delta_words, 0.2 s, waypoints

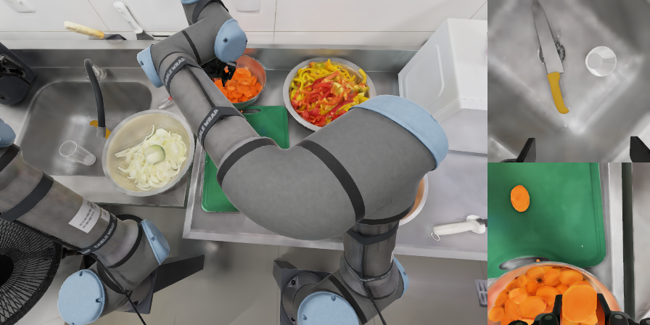R -120 643 509, 0 100 0, -99 0 12, 35. L -795 613 482, 0 100 0, -79 0 -61, 88. Camera 1020, -5 94 33, 100 5 0

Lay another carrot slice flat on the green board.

R right 3 up 21 near 32 cw 1 close 35 L right 0 tipaway 0
